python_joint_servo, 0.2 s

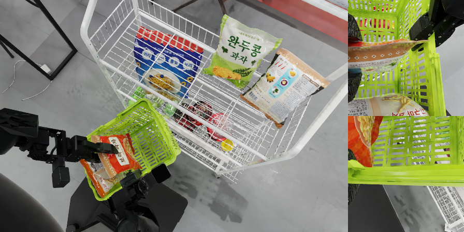R joints 16 -26 51 -105 -81 3 -58, 145 -47 -132, 21 12 -97, -44 -88 -20, 7. L joints -20 60 -97 -113 -34 22 1, 152 81 -93, 31 -60 -74, -69 40 -61, 40. Camera 191 -163 749, 24 15 -96, 52 -85 0
right.servo_j([0.273, -0.460, 0.889, -1.834, -1.410, 0.050, -1.013])
right.gripper.move(0.007)
left.servo_j([-0.353, 1.050, -1.688, -1.972, -0.591, 0.388, 0.025])
left.gripper.move(0.040)

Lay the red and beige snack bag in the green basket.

right.gripper.move(0.000)
left.servo_j([-0.350, 1.033, -1.689, -1.946, -0.584, 0.378, 0.034])
left.gripper.move(0.034)
